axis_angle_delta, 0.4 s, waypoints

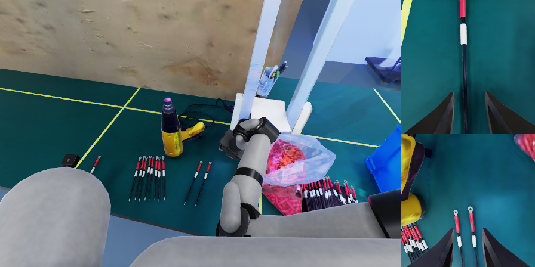R 553 -37 110, 42 31 -85, -37 -80 -48, 29. L 446 490 22, 57 -3 -82, -3 -100 1, 33. Base. Camera 66 60 690, 70 -1 -71, 1 -100 2

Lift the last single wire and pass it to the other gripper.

right position: 0.0 0.0 0.0; rotation: -0.70 -0.21 0.68 0.1; gripper: 3.0
left position: 0.0 0.2 -0.9; rotation: 0.59 -0.11 -0.80 0.3; gripper: 3.4
base: 0.0 0.0 0.0
